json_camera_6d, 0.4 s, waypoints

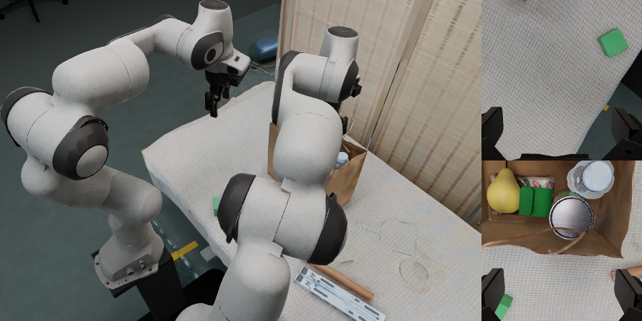R 236 -84 1122, 1 64 76, 65 58 -49, 85. L -64 -169 1173, 0 64 77, -38 71 -59, 85. Camera 1170, 0 -64 -77
{"right": {"position": [0.236, -0.084, 1.122], "rotation": [0.762, -0.498, 0.414, 0.648, 0.580, -0.493], "gripper": 0.085}, "left": {"position": [-0.064, -0.169, 1.173], "rotation": [0.926, 0.288, -0.242, -0.376, 0.713, -0.592], "gripper": 0.085}}

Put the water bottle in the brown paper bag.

{"done": true}
